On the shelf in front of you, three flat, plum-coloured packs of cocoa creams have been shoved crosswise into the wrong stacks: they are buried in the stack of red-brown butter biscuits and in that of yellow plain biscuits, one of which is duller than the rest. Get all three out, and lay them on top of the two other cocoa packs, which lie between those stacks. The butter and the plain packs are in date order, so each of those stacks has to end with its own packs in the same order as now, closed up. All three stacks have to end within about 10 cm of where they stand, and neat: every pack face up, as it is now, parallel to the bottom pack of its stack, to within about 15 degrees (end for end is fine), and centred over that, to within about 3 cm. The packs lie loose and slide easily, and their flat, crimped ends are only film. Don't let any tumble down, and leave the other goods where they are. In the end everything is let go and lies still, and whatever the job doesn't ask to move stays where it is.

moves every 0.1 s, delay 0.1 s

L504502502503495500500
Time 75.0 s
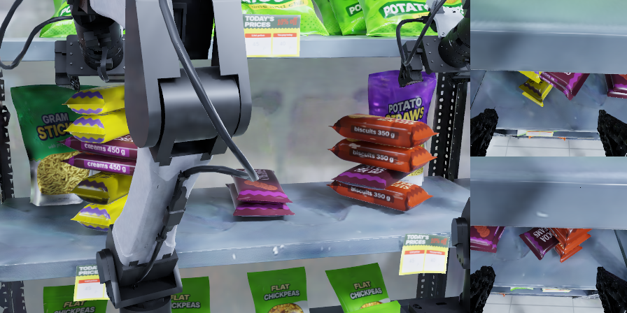C514 R584524480486555582598500517094 L448523458486554583599500516094

L508504505507489499500
L519511509508491497500
L523507509511492497500
L518500510512493498500
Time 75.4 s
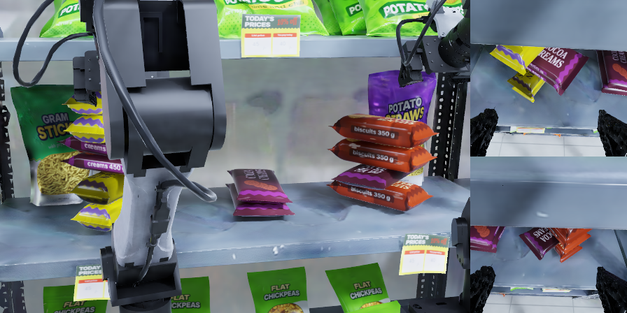C514 R584524480486555582598500517094 L457530460488556582599497516094

L520500512511494497500
L522501514511495496500
L527503515512496494500
L517498511511496495500
